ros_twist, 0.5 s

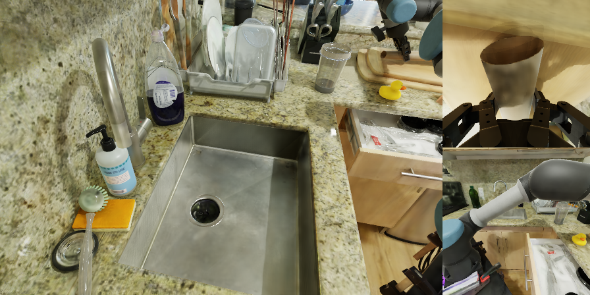R 718 -481 228, -31 -50 -81, 85 -53 0, 42. Camera 57 656 673, 67 -31 -68, -41 -91 2

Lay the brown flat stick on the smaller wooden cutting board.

twist: {linear: {x: 0.000, y: 0.000, z: -0.008}, angular: {x: 0.00, y: 0.00, z: 0.00}}
gripper: {position: 0.003}
